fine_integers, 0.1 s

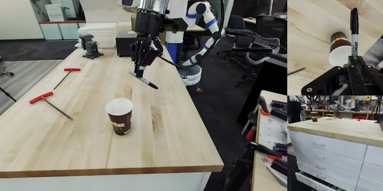R 528 280 202, 1 35 -94, -91 40 14, 10. Camera 270 623 408, 47 -68 -56, -82 -57 -1
52816,27978,20203,-15659,24530,4411,1008

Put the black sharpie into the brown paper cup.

53949,31111,23157,-15988,21589,5724,0
